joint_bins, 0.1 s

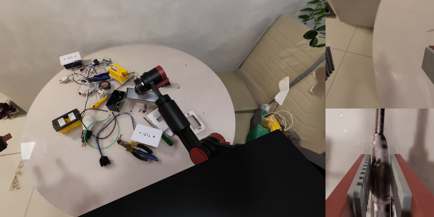R joints 136 -120 -85 -57 -38 81 41, 581 -127 32, 45 -13 -88, -47 -88 -10, 14. L joints -91 -81 96 -132 -3 83 -11, 541 448 131, 76 -1 -65, -1 -100 1, 70. Torso joints 554. Base. Head -22 55. Camera 104 -25 658, 53 -22 -82, -38 -93 0

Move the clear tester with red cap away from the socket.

132 132 124 133 136 133 132 33 128 128 128 128 128 128 128 255 128 128 128 128 128 128
